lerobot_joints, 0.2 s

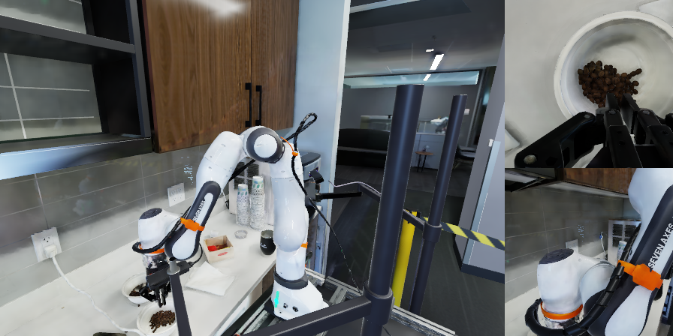R joints 20 8 28 -142 -8 148 64, 308 363 96, 0 0 -100, 16 99 0, 7. Camera -380 715 771, 60 -76 -25, -79 -62 0
{"j1.pos": 20.4, "j2.pos": 7.8, "j3.pos": 28.2, "j4.pos": -141.8, "j5.pos": -8.2, "j6.pos": 148.2, "j7.pos": 64.0, "grip.pos": 8}

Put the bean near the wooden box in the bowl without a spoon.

{"j1.pos": 22.6, "j2.pos": 13.7, "j3.pos": 26.3, "j4.pos": -141.2, "j5.pos": -14.7, "j6.pos": 152.6, "j7.pos": 70.2, "grip.pos": 0}
